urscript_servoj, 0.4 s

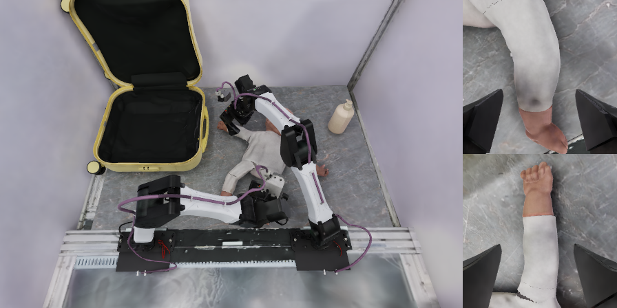R joints 26 143 131 -53 -21 -27, 474 -16 54, 18 50 -84, 86 -50 -11, 87. L joints -85 111 71 -17 -41 -46, 132 -126 56, 68 -36 -64, -45 -89 2, 82. Camera -181 -8 937, 50 1 -86, 0 -100 -1
servoj([0.4547, 2.4913, 2.2854, -0.9315, -0.3708, -0.4695]) # right
rq_move(2) # right
servoj([-1.4761, 1.9323, 1.2383, -0.2905, -0.7103, -0.8002]) # left
rq_move(16) # left

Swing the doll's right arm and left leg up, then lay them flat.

servoj([0.4683, 2.5031, 2.2412, -0.7978, -0.3453, -0.4581]) # right
rq_move(0) # right
servoj([-1.4830, 1.9703, 1.2129, -0.2575, -0.7284, -0.8097]) # left
rq_move(15) # left
